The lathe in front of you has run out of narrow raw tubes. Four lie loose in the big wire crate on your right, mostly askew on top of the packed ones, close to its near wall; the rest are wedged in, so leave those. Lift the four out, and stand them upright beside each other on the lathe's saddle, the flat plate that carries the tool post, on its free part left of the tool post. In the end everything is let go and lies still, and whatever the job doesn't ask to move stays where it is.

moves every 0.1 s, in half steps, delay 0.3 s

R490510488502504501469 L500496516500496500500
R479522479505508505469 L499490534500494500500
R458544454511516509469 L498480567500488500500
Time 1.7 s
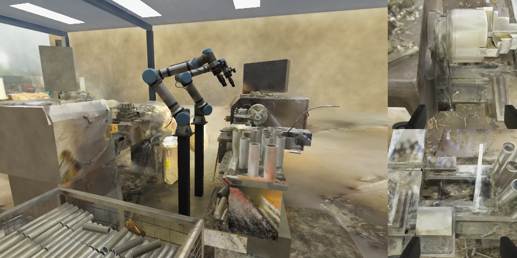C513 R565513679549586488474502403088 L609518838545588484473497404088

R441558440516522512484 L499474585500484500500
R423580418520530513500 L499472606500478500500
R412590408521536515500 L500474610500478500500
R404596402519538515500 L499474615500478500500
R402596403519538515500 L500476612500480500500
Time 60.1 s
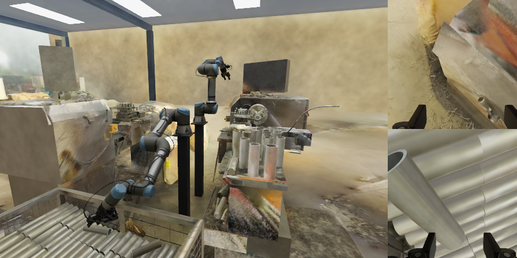C513 R348714530441580508451472417057 L610499972543588520548497413088

R510518512513484480500
R509520510511484480500
R508516508509484479500
R507518504505484482500
R502522501502486485500
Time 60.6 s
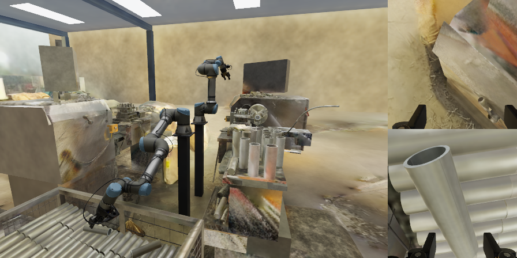C513 R350719535453587512459490409057 L610499972543588520548497413088

R496528499494492493500
R491536505491498498500
R491532505492500502500
R493524504
R497516505
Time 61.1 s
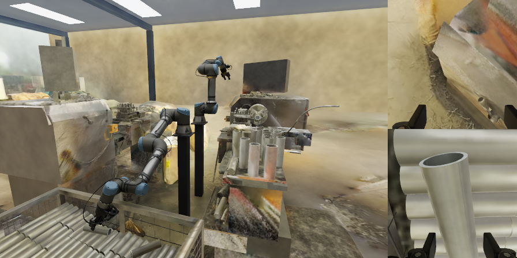C513 R350723535460591506467492406057 L610499972543588520548497413088

R500514506
R502512506
R502512506
R501508504
R501506502
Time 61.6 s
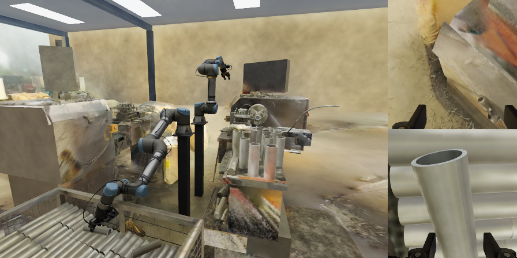C513 R349725535459591504467489406057 L610499972543588520548497413088

hold
hold
hold
hold
R500500500500500500460
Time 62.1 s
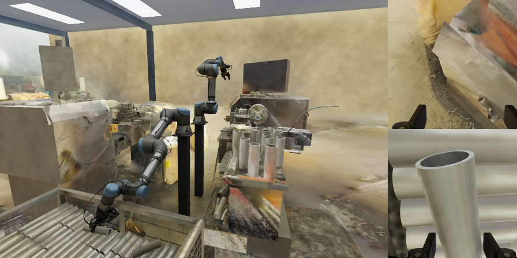C513 R349726535459591504467490406057 L610499972543588520548497413088

R499500498500502500460
R499500498500502500460
R499500498500502500460
R499500498500500500460
R499500498500500500460
R501490489
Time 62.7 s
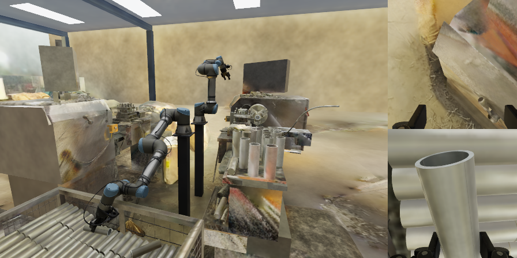C513 R349726535459591504467490406047 L610499972543588520548497413088

R501482483
R504472476498500501490
R503462468496500501490
R505460474
R507460481500500500490
R507464479496502501490
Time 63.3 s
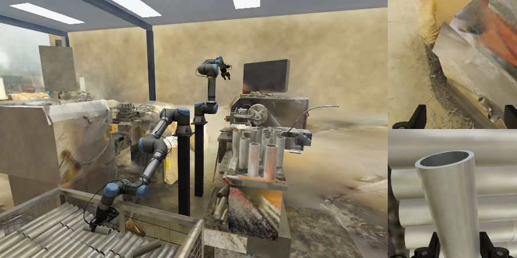C513 R349724533459591504467489406047 L610499972543588520548497413088

R506464471490502503490
R503462453481504505490
R503460445479504506490
R508440446481504505490
R512426455487504506490
